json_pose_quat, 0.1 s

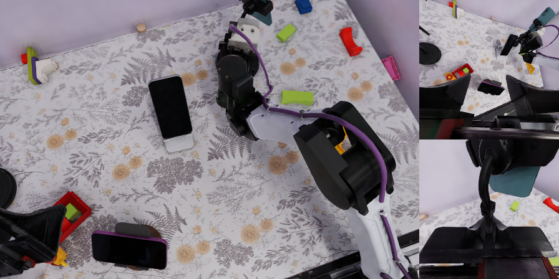R 601 -228 89, 88 -46 -6, -46 -89 -1, 17. L 290 226 265, 82 -36 -45, -15 -89 43, 89. Camera 150 -6 772, 32 -10 -94, -31 -95 0
{"right": {"position": [0.601, -0.228, 0.089], "rotation": [0.162, 0.706, -0.176, 0.666], "gripper": 0.017}, "left": {"position": [0.290, 0.226, 0.265], "rotation": [0.231, 0.851, 0.037, 0.471], "gripper": 0.089}}

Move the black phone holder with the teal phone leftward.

{"right": {"position": [0.597, -0.227, 0.081], "rotation": [0.159, 0.705, -0.185, 0.666], "gripper": 0.000}}
